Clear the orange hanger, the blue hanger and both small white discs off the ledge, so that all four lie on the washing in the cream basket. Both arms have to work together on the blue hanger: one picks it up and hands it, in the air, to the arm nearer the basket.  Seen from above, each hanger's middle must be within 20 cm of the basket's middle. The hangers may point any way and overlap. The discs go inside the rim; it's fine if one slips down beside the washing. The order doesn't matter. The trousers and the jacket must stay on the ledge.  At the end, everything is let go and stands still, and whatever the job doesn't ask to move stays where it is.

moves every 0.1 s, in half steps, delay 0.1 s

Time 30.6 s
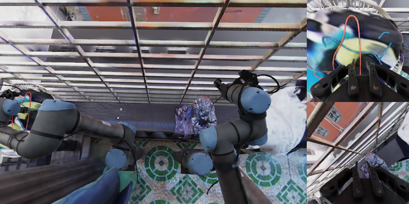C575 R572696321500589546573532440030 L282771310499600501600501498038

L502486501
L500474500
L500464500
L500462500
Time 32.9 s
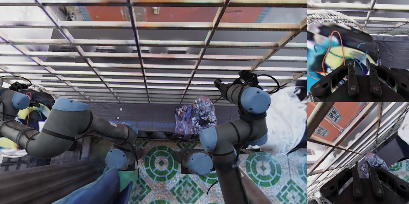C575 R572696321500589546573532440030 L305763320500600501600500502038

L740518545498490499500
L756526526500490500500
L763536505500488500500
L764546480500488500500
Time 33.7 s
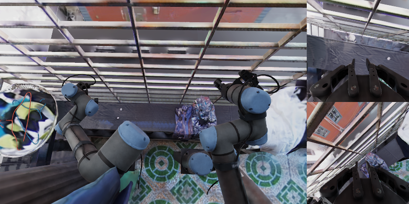C575 R572696321500589546573532440030 L393777319500600501599500515038

L660564424498492499500
L628556431500494500500
L590544444
L556528463500498500500
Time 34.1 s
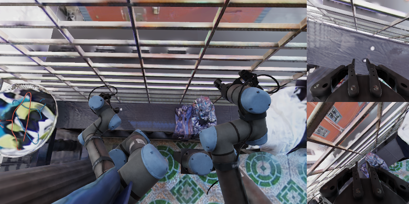C575 R572696321500589546573532440030 L421788306500600500598500520038

L523514484
L506504497
hold
hold
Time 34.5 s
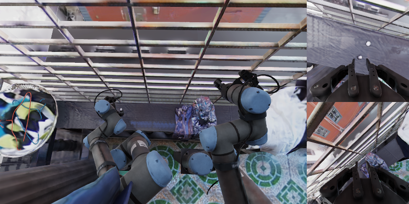C575 R572696321500589546573532440030 L426790303500600500598500521038

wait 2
L500512500
L500524500
L501534498
L501532498
L501530498
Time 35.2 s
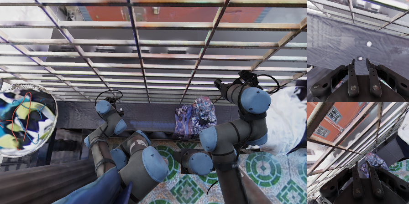C575 R572696321500589546573532440030 L426794303500600500598500521038

L499524497
L502520497
L501516498
L501514498
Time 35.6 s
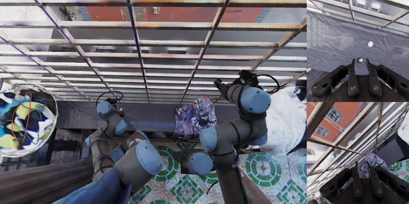C575 R572696321500589546573532440030 L426798303500600500598500521038

L500510500
L501504498500500500492
L501502498500500500492
L501500498500500500462
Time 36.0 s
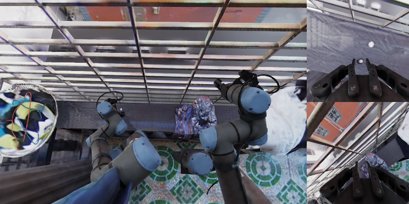C575 R572696321500589546573532440030 L426799303500600500598500521034

L501502498500500500470
L501502498500500500471
L501502498500500500478
L501488498498500499478
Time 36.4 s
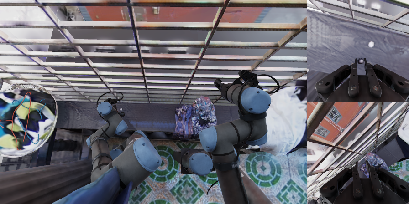C575 R572696321500589546573532440030 L426800303500600501598500521022

L501476498498500499478
L500466500
L499466502
L499466502
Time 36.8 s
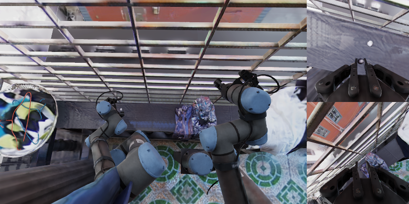C575 R572696321500589546573532440030 L426796302500600500598500521022

L498476503
L499488502
hold
hold
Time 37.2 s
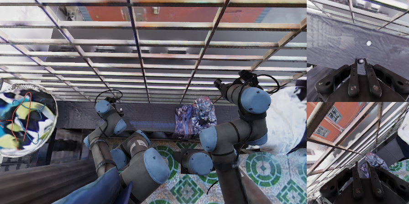C575 R572696321500589546573532440030 L426792303500600500598500521022

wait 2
L492496507500498500490
L467486520500490500490
L433470540500482500490
L393454556500472500490
L358444565500466500490
L325438567500458500490
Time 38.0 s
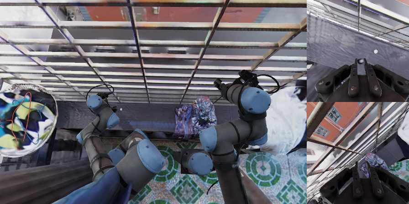C575 R572696321500589546573532440030 L413786310500600500595500532022

L295434561500452500490
L270434549500448500490
L252440532500446500490
L240446509500446500490
